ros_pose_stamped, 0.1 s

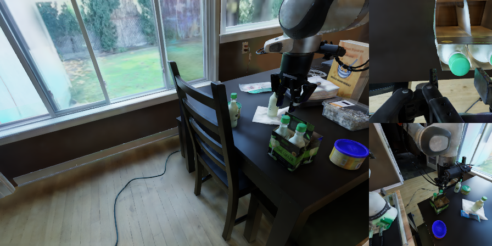R 432 -104 203, -1 -1 -100, -100 7 1, 44. Camera 105 394 494, 77 -33 -54, -44 -89 -8
pose: {position: {x: 0.4316, y: -0.1038, z: 0.2032}, orientation: {x: 0.681, y: -0.733, z: 0.000, w: 0.006}}
gripper: {position: 0.0442}

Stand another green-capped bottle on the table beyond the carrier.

pose: {position: {x: 0.4228, y: -0.1062, z: 0.1973}, orientation: {x: 0.684, y: -0.729, z: 0.001, w: 0.000}}
gripper: {position: 0.0437}
